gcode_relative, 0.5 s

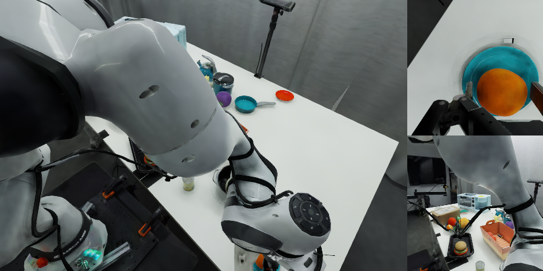R 301 -450 29, 0 0 -100, 85 53 0, 71. Camera 99 -391 698, 51 41 -75, 62 -78 0

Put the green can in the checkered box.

G91 G1 X4.6 Y34.4 Z88.6 A0.0 B0.0 C0.0 S70.1
